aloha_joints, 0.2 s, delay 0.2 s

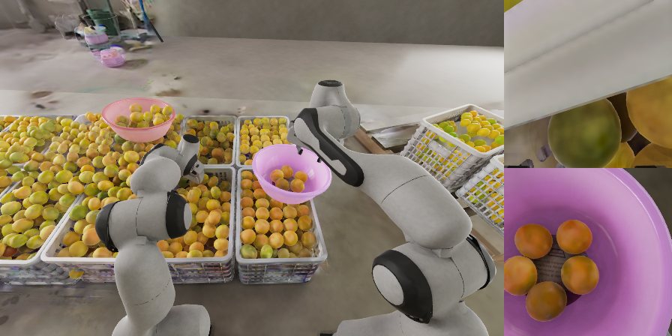R joints -4 3 23 -86 -1 89 94, 542 -131 534, 0 0 -100, -50 -87 0, 66. L joints 11 22 -2 -103 26 126 54, 636 453 248, 0 34 -94, -27 -91 -33, 54. Camera -69 64 1083, 69 3 -72, 6 -100 1
[0.190, 0.387, -0.042, -1.804, 0.446, 2.198, 0.947, 0.69, -0.070, 0.056, 0.397, -1.505, -0.025, 1.557, 1.637, 0.84]

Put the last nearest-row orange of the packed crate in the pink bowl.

[0.192, 0.404, -0.035, -1.815, 0.456, 2.231, 0.940, 0.69, -0.070, 0.056, 0.397, -1.505, -0.025, 1.557, 1.637, 0.87]
